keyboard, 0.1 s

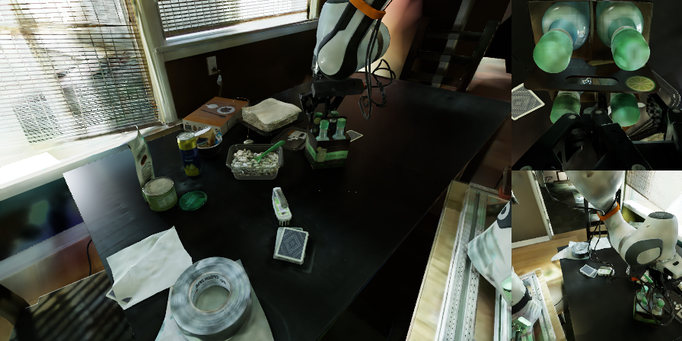R 191 376 800, -1 97 23, -100 1 -9, 44. Camera 531, -2 59 81, 100 4 0

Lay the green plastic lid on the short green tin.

> a1 r15 s1 x1
